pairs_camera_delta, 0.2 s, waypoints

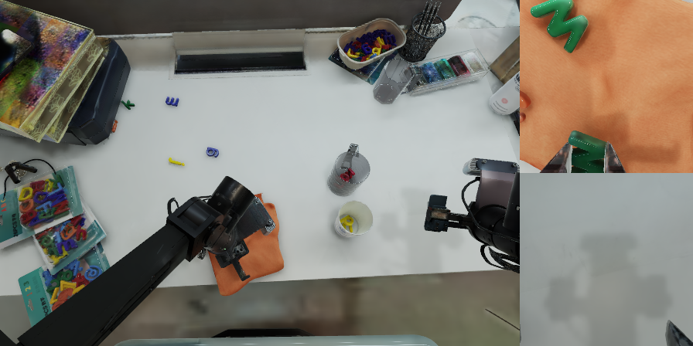R 359 67 607, 6 -14 99, 99 12 -4, 88. L -62 148 694, 12 32 94, 50 80 -34, 21. Camera 755, 0 -37 -93

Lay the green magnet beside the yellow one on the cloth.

R: position x=+0 y=+0 z=+0 rotation rx=+0.1 ry=+0.0 rz=+0.3 grip=-1 | L: position x=+6 y=+18 z=-3 rotation rx=+0.8 ry=+0.0 rz=-0.1 grip=-6
